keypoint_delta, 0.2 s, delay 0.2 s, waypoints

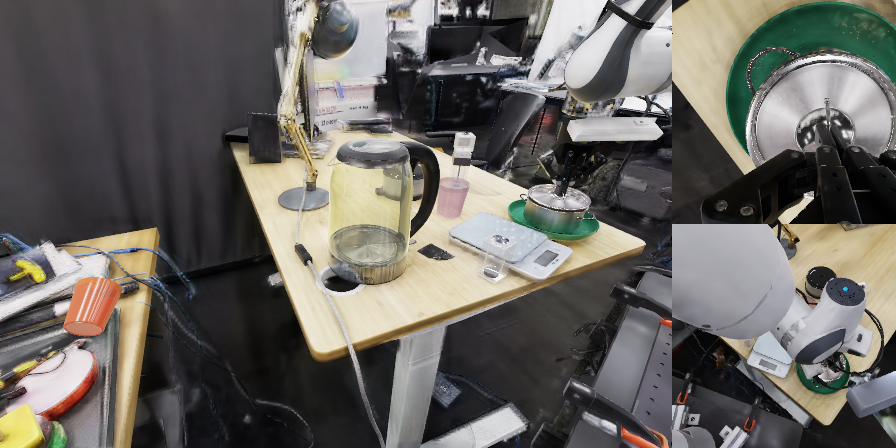R 501 301 672, 5 100 6, -99 4 15, 4. Camera 388, -1 49 87, 100 1 0

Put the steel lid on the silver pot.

R498506500488501493496499491
